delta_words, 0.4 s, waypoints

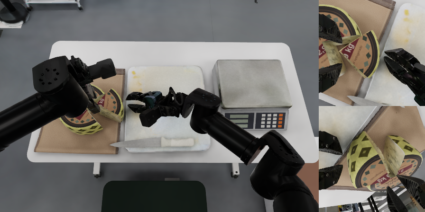R -117 811 341, -78 56 27, -26 -69 68, 23. L -231 733 303, 8 100 4, 37 1 -93, 45. Camera 866, 1 93 37, 100 -1 0

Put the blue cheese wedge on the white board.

R right 0 tipaway 0 close 1 L right 5 down 47 near 7 tipaway 1 ccw 8 tipright 4 close 1
